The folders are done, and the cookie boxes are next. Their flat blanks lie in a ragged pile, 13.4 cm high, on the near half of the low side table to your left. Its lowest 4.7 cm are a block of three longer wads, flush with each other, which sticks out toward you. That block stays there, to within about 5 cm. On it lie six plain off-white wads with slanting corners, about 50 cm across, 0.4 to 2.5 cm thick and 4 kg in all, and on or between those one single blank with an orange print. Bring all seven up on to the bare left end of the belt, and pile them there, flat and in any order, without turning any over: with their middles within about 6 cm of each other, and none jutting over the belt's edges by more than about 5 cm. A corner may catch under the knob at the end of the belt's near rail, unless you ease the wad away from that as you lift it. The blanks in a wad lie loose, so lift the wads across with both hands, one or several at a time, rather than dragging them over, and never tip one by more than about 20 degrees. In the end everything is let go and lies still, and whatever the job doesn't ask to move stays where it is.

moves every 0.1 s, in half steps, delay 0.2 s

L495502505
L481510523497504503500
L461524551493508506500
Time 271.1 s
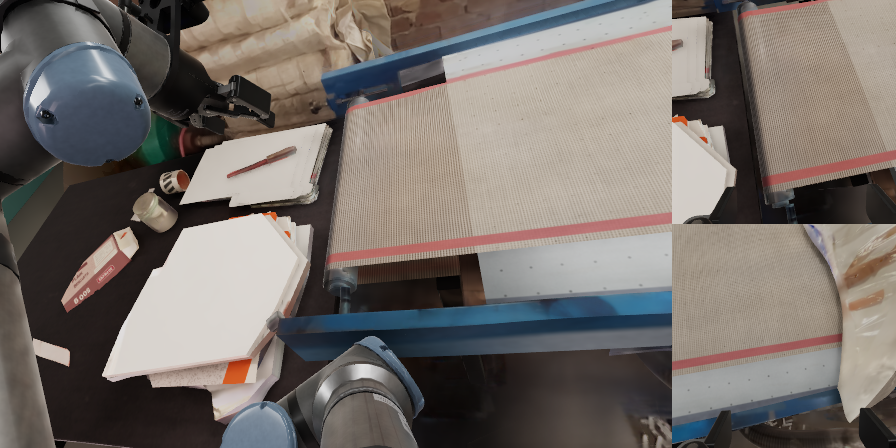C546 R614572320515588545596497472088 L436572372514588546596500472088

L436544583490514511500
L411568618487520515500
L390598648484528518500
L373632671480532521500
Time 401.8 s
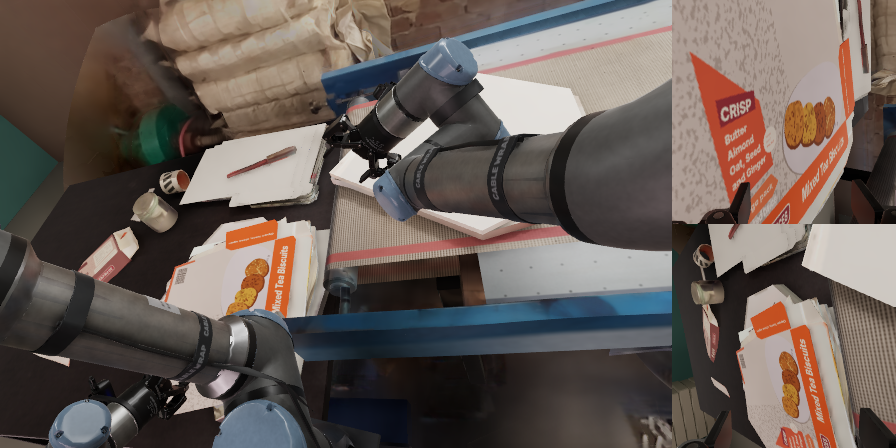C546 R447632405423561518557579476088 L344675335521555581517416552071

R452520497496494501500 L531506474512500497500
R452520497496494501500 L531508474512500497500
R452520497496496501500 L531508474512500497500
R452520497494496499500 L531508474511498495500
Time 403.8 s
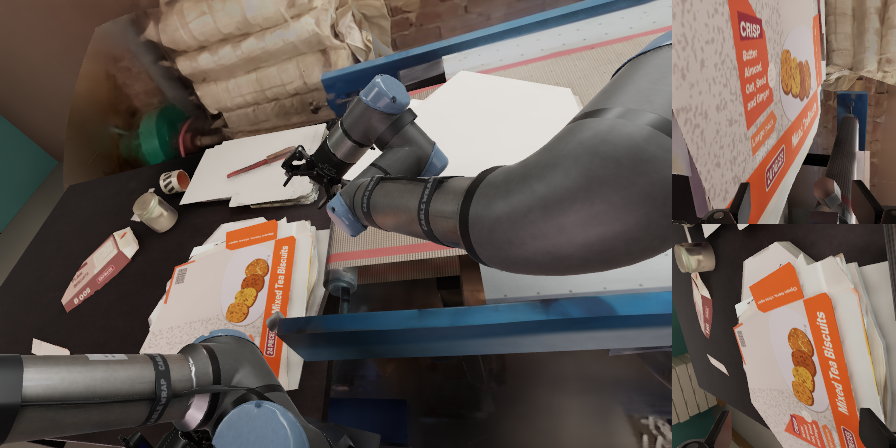C546 R419643404421561504558577473088 L362681320522532592510405531071

R456530496494496501500 L528522481511498495500
R456530496494496499500 L528522481511498495500
R456530496494496499500 L528522481512500497500
R456530496494496499500 L528522481514500497500
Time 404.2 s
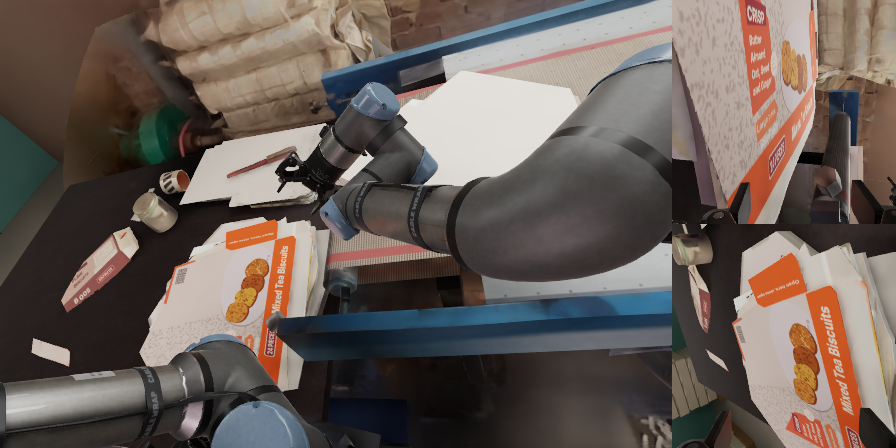C546 R414646403420560501558577472088 L365683318522528593508404527071

R456532496494494501500 L525526486514500497500
R458532498494494501500 L521530487512498497500
R458534498494494501500 L520532489512498497500
R460534497494496501500 L519534491511498495500
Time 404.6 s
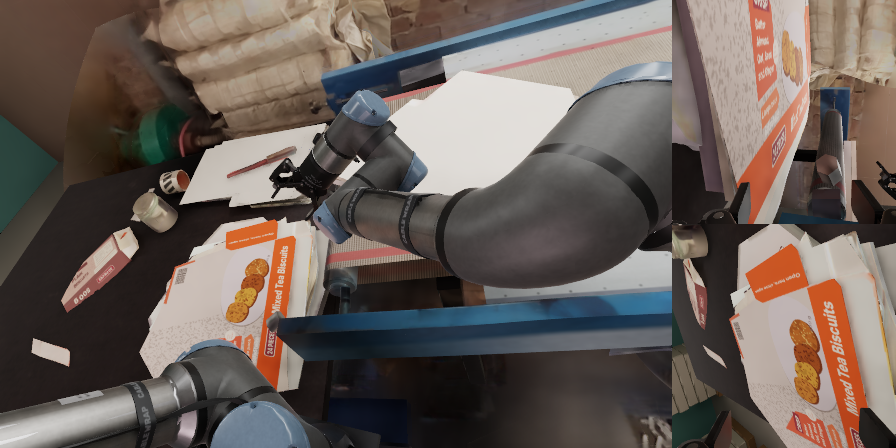C546 R409649403420560498558576472088 L369685316522522595506403521071

R462534497496496501500 L517532494509500496500
R467532498496496499500 L515532494509500496500
R468530497 L513528495510500498500
R471528499496496499500 L513526495508500498500
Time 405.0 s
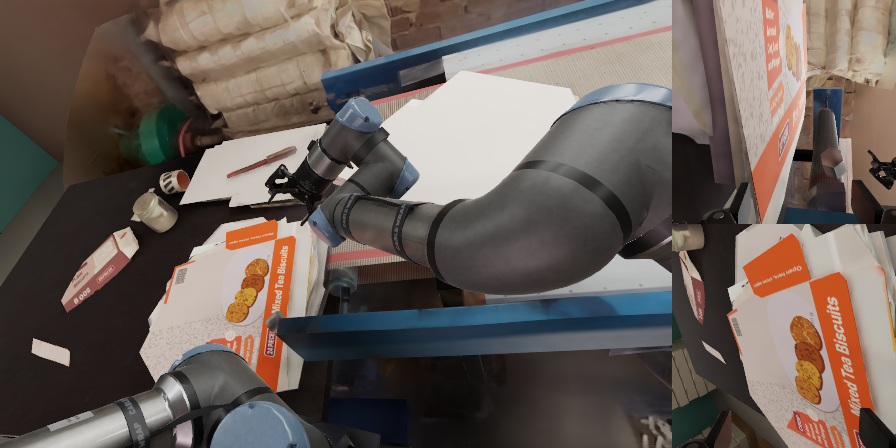C546 R404653403420560496558576471088 L371689315522518596505402517071

R473526498 L511524495508498498500
R477524497 L511522495506498499500
R479520497496498501500 L509520496
R483520498 L507518496506500499500
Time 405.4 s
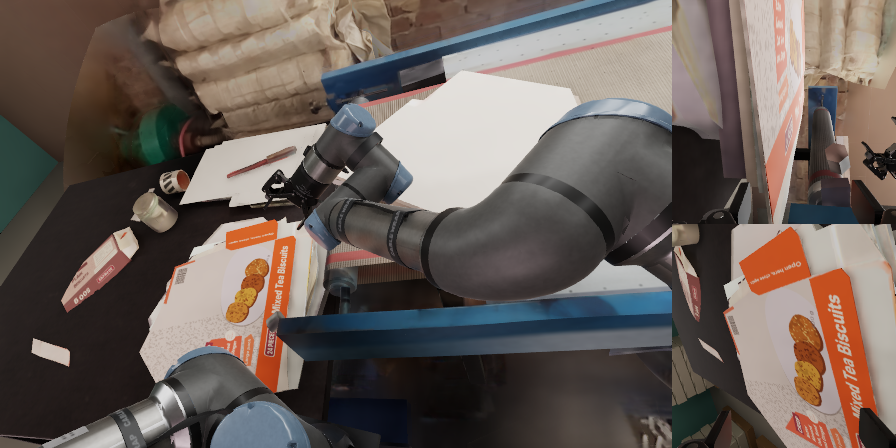C546 R400656403420560494559575471088 L373692314522514597504401513071

R485518497 L504518499
R487518497 L502516500
R487518499498498500500 L502516500504500499500
R489516498 L502514501
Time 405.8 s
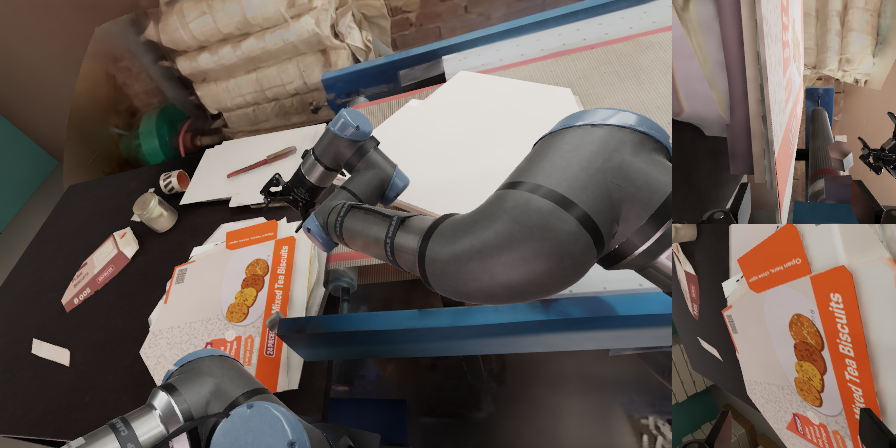C546 R398657403420560493559575470088 L374694314522512597503401511071

R489516498 L502514501
R489514498 L502512500504500499500
R491514498498498500500 L500512500
R491514498 L500510500
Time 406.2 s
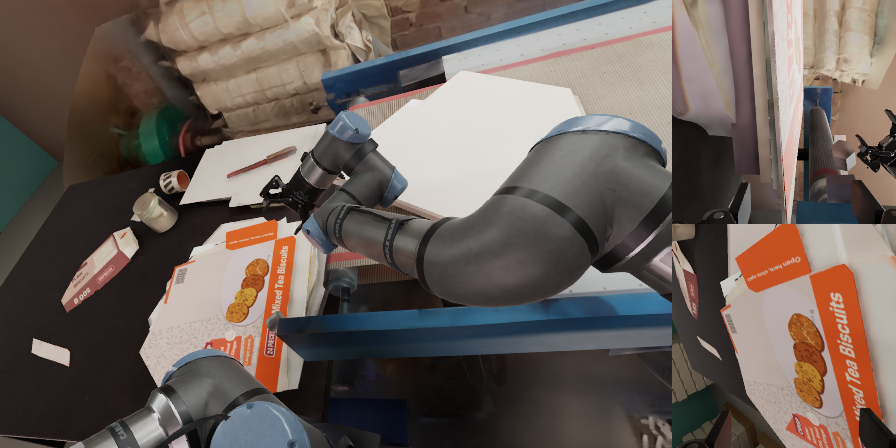C546 R397659403420560492559575470088 L374696314522510597503401510071

R493512498 L500510500
R493512498 L500508502
R493512498 L500508502502500500500
R493512498 L500510500
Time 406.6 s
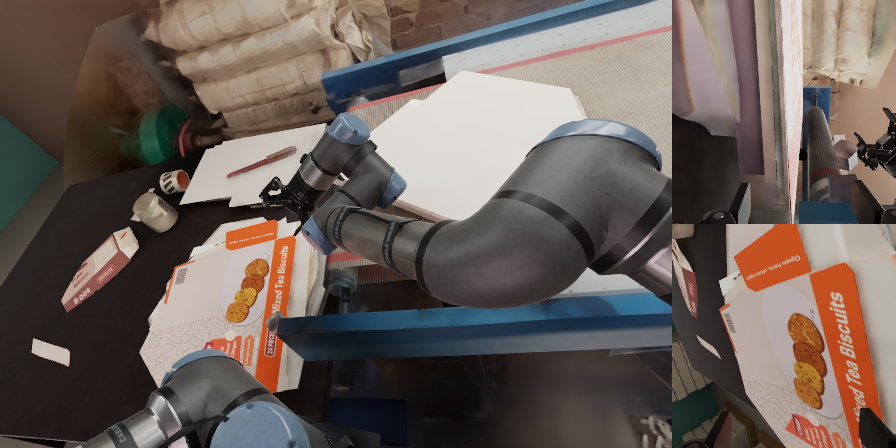C546 R396660403420559491559575470088 L374697314522509597502400509071

R493512498498498500500 L500510500
R493512498 L500510500502500500500
R493512498 L500510500
R494510499 L500508500
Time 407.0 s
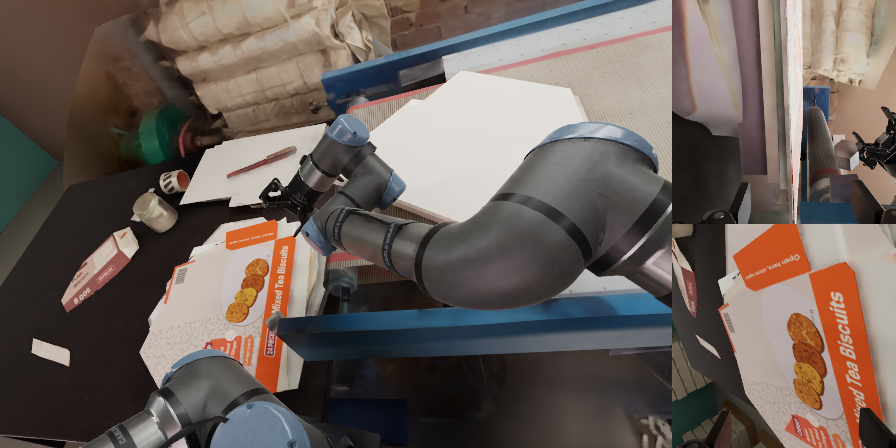C546 R396661403420559491559575470088 L374697314522508597502400508071

R494510499 L500508500502500500500
R494510499 L500508500
R496508499 L500506500
R498508499 L500506500
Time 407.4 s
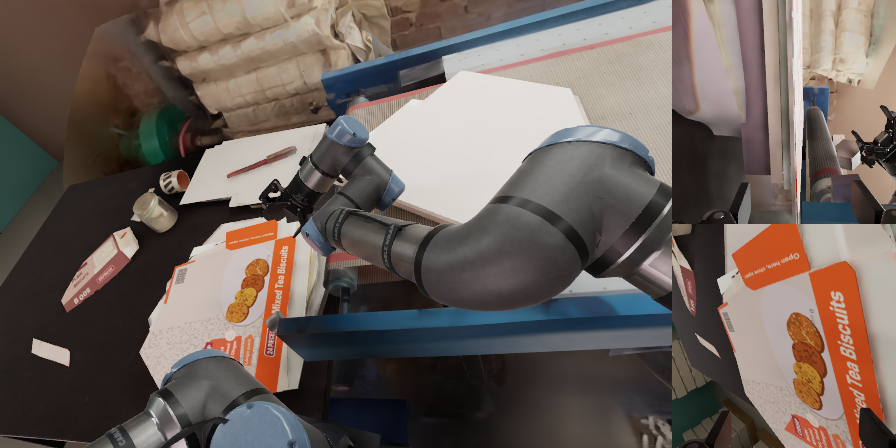C546 R395661403420559490559575470088 L374698315522508597502400507071

R498506499
R498506499
R498504499
R500504498
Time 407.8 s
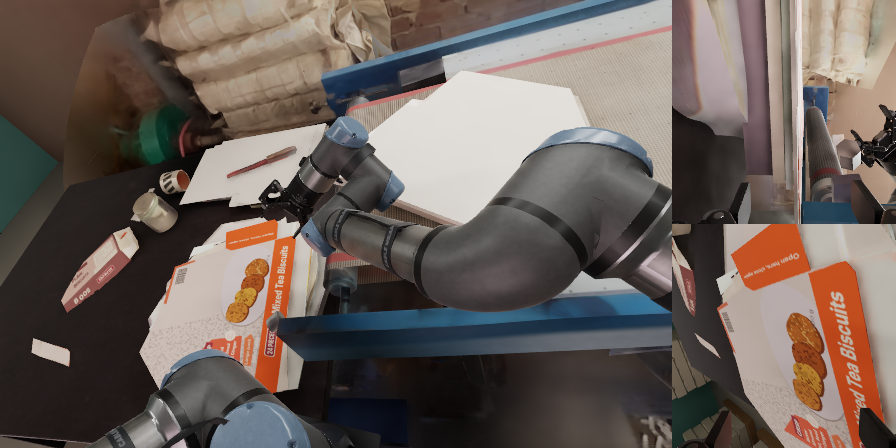C546 R395662403420559490559575470088 L374699315522507597502400507071

hold
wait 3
L502506510496494499500
L504514517492490500500
L506516523490488500500
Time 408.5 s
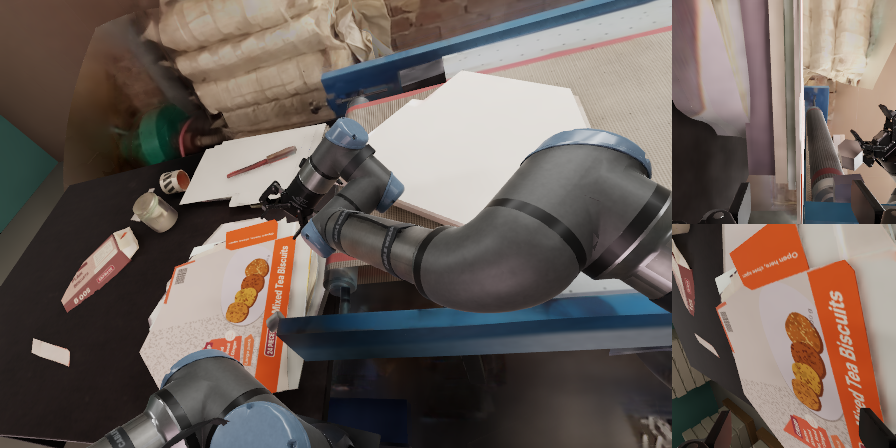C546 R395663403420559490559575470088 L374699314522507597502400507071

L508518531488486501500
L508518535488486501500
R498496500 L508516535490488500500
R498496500 L509512537492492502500
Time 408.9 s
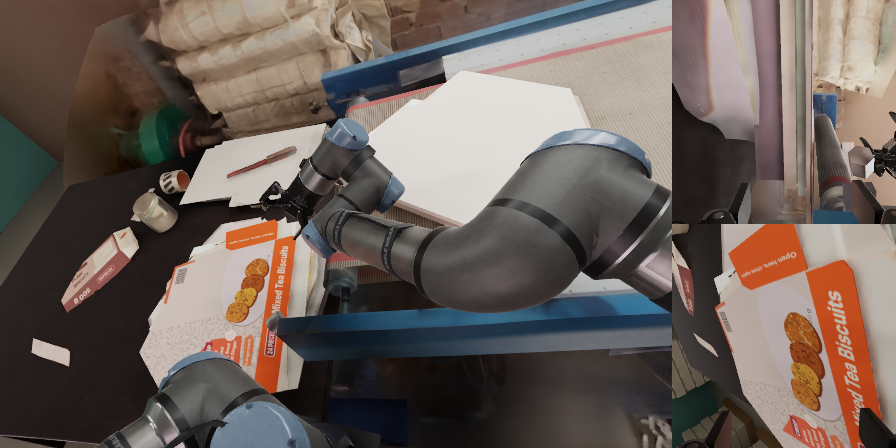C546 R395663403420559490559575470088 L375701317517511598502401511071

R498496500 L507508535496494501500
L507506535
L506504534
L506504532
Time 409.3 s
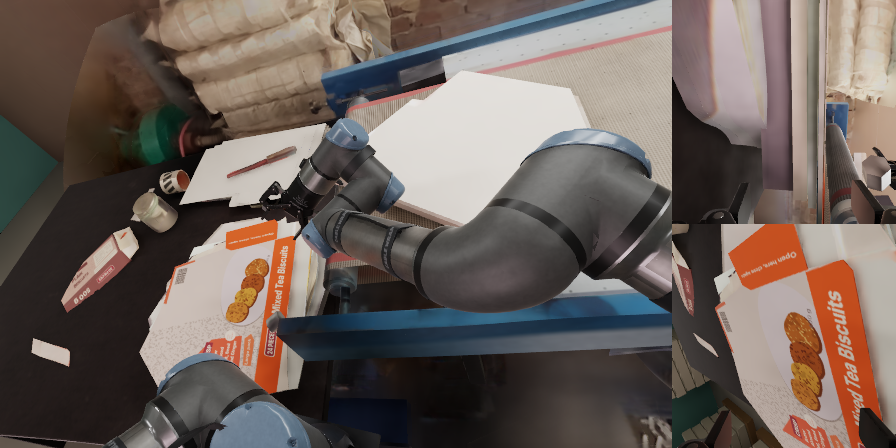C546 R395663403420559490559575470088 L376703321513515598502401515071

L505502530
L505502528
L503500522
L505500519
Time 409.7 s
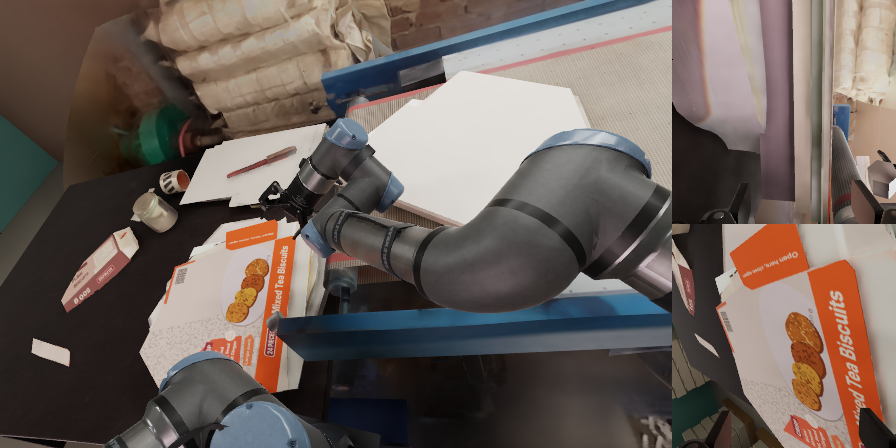C546 R394662403420559490559575470088 L376704324512515598502401515071

L505500519
L504500517
L504500517
L504500516
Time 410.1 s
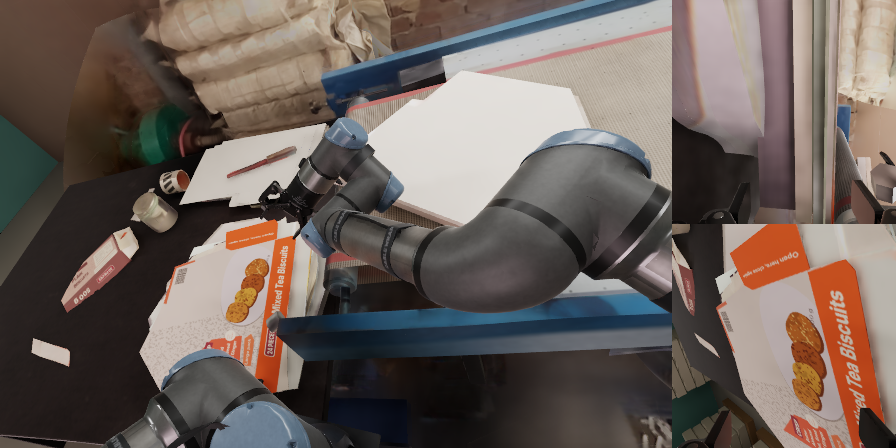C546 R394662403420559490559575470088 L376704327512515598502401515071

L504500516
L503500514
L503500514
L503500512
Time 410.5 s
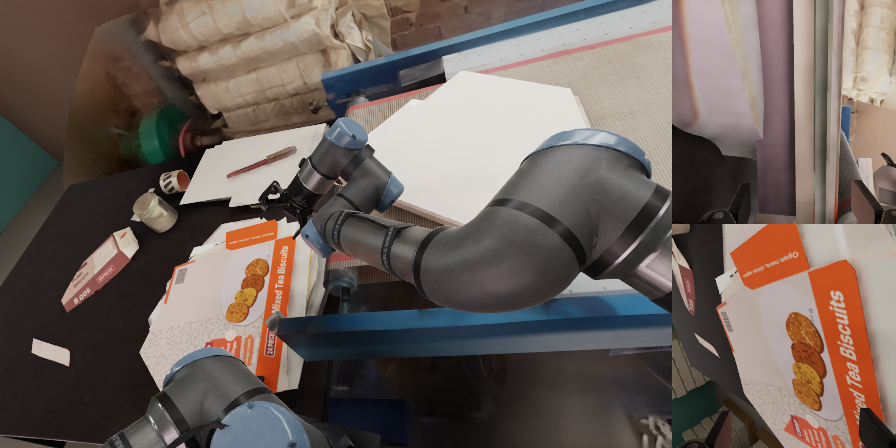C546 R394662403420559490559575470088 L377704328512515598502401515071

L503500512
L503500512
L503498512
L503498512
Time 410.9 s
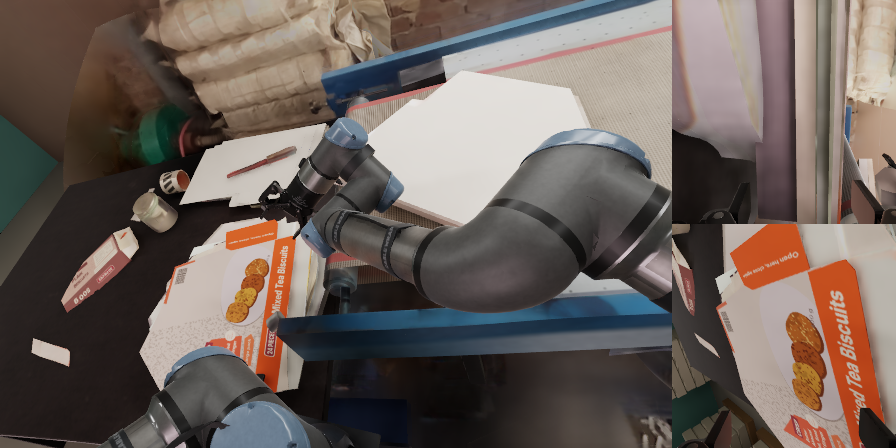C546 R394662403420559490559575470088 L377705330512515598502401515071

L503498512
L502498510
L502500510
L504500509
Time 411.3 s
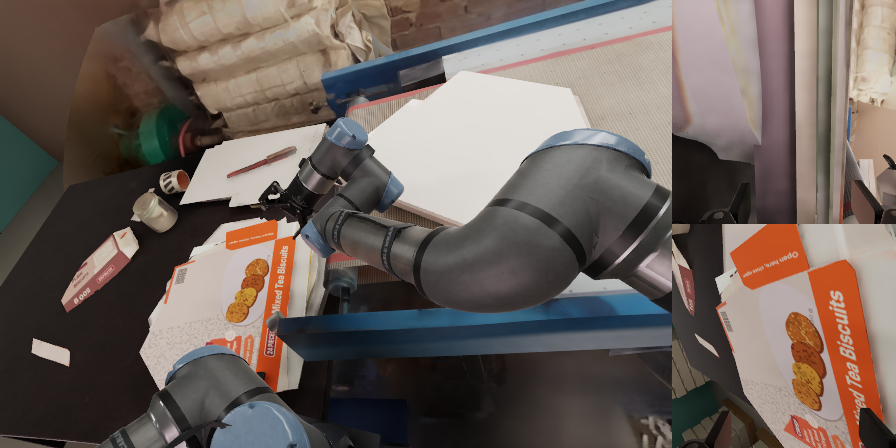C546 R394662403420559490559575470088 L377705331512515598502401515071

L504500509
L504500507500500500460
L503498505500500500460
L501498504500500498460
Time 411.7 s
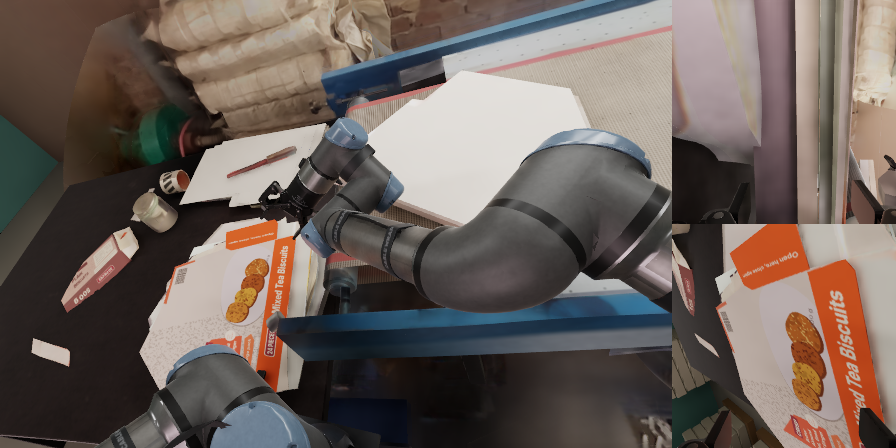C546 R394662403420559490559575470088 L377705331512515598502401515071

L501498504
L501498504500500498460
L500496502500500500460
L500496502500500500460
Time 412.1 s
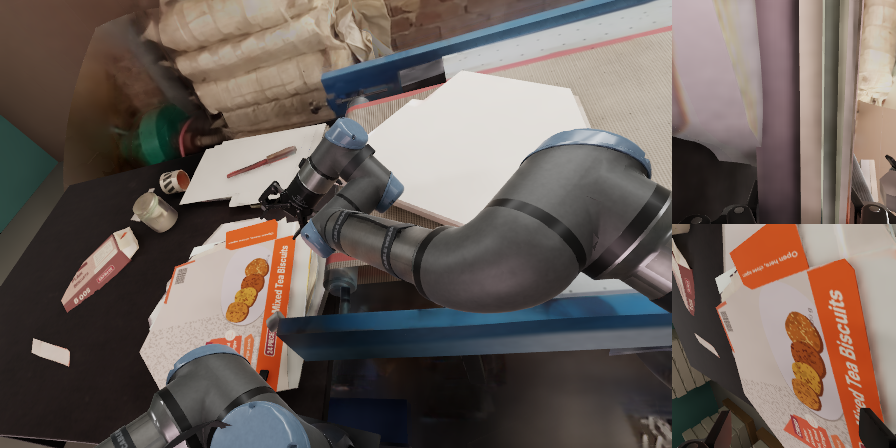C546 R394662403420559490559575470088 L377705332513516598502401516054

L500498500500500500460
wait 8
L497488503500502498490
L491478504497502497490
L485470506497502495490
L483464506494502493490
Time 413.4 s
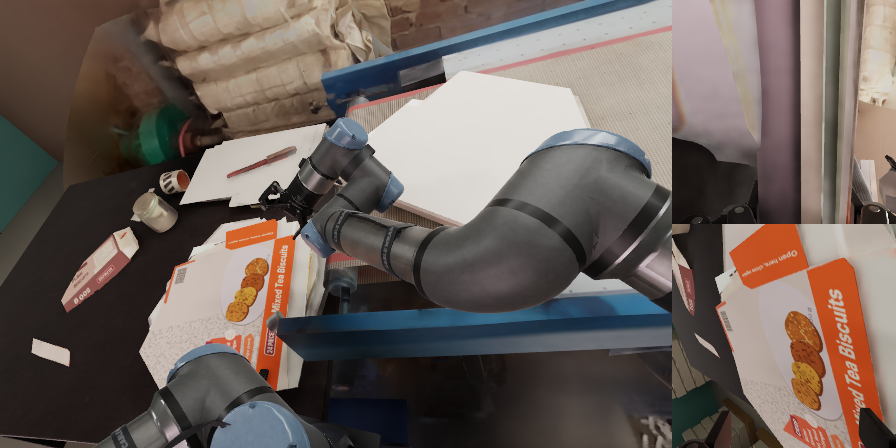C546 R394662403420559490559575470088 L377705332513516598502401516054

L480462509494502493490
L478462510494502493490
L473466515495504495490
L470472520497504495490
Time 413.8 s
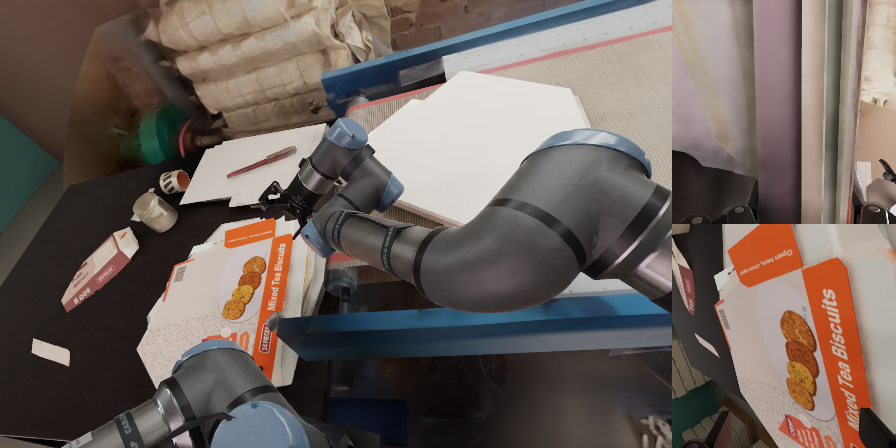C546 R394662403420559490559575470088 L375701333514518597500402518054

L472478519
L468484522
L467488524
L465488527498502499490
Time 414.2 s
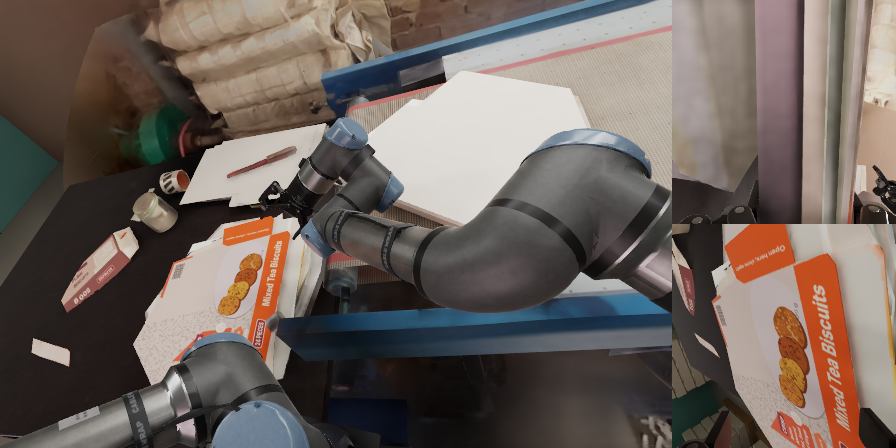C546 R394662403420559490559575470088 L372697335516519597498402520053

L471492524
L471492524
L469492526498504499490
L466492529
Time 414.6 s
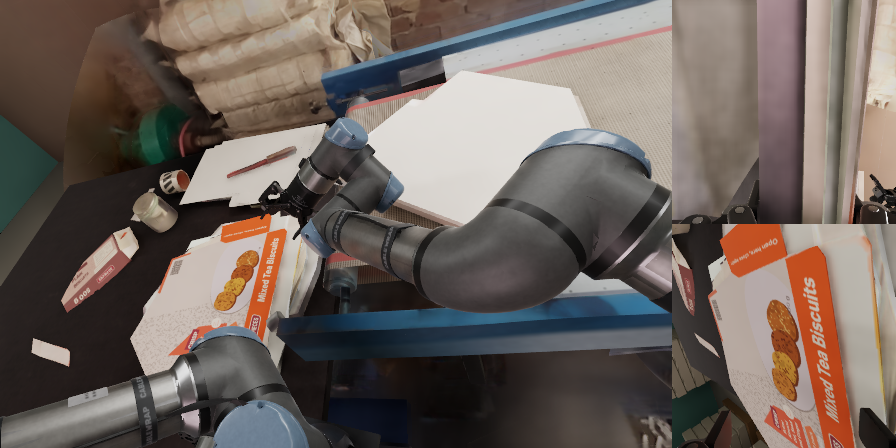C546 R394662403420559490559575470088 L368696338517519597497402520053

L469494526
L468492528501502498490
L466490529
L464488529503502497490
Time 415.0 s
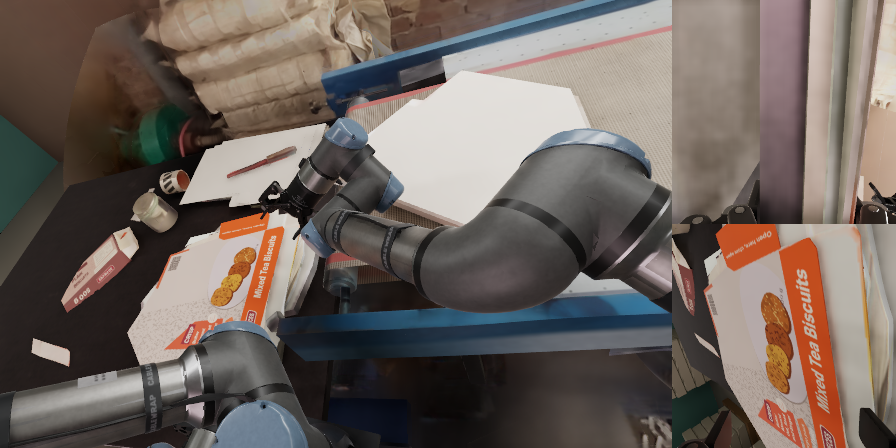C546 R394662403420559490559575470088 L365695341519520596497402521053

L471490524
L467482526503502495490
L463472527504502493490
L465456527504502491490
